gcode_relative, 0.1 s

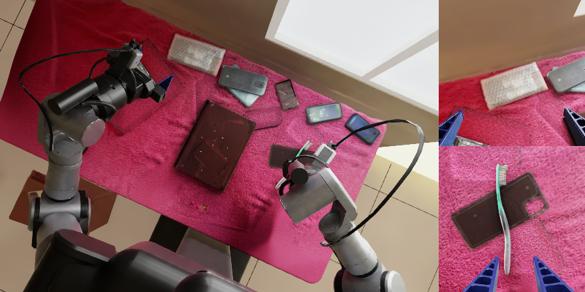R 341 -162 119, 23 -9 -97, -22 -97 3, 37. L 439 324 230, 78 -21 -59, -25 -97 1, 103. Camera 276 60 1075, 4 3 -100, 42 -91 -1

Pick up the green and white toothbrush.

T1 G91 G1 X-13.1 Y4.9 Z-14.9 A0.1 B-1.9 C-0.8 S28.3
